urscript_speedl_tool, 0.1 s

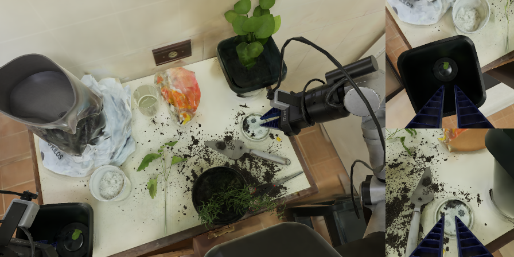R 203 770 286, -66 75 4, 14 7 99, 20. L -303 645 -36, 5 96 27, 98 0 -18, 20. Camera 840, 0 95 32, 100 0 0

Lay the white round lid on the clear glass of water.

speedl(in_tool([-0.017, 0.012, -0.014, -0.05, -0.06, -0.12]), a=5) # right
rq_move(203) # right
speedl(in_tool([0.000, 0.000, 0.000, 0.00, 0.00, 0.00]), a=5) # left
rq_move(204) # left
